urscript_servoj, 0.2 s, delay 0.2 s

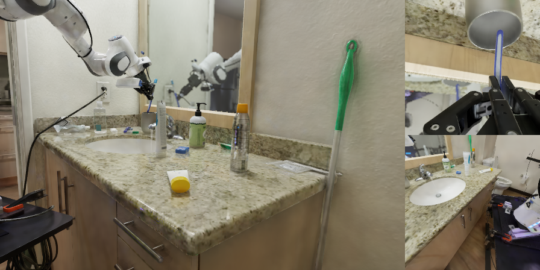R joints -1 38 -3 -87 5 168 -5, 864 -56 189, 68 -4 -73, 6 100 0, 8. Camera -280 -836 224, 91 38 -16, 39 -92 4
servoj([-0.0119, 0.6576, -0.0592, -1.5230, 0.0796, 2.9266, -0.0790])
rq_move(232)

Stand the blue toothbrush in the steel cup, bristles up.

servoj([-0.0202, 0.7711, -0.0430, -1.5328, 0.0904, 3.0737, -0.0907])
rq_move(255)
